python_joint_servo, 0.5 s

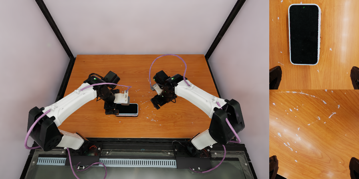R joints 33 89 69 -62 0 0, 249 -141 119, 10 7 -99, 56 -83 -1, 87. L joints -35 83 68 -65 13 53, 210 117 147, 1 -28 -96, -100 -2 0, 88. Camera -115 2 857, 52 2 -85, 1 -100 -2
right.servo_j([0.579, 1.561, 1.198, -1.081, 0.002, -0.005])
right.gripper.move(0.087)
left.servo_j([-0.611, 1.451, 1.180, -1.135, 0.222, 0.932])
left.gripper.move(0.088)

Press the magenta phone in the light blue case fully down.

right.gripper.move(0.089)
left.servo_j([-0.604, 1.443, 1.171, -1.165, 0.222, 0.957])
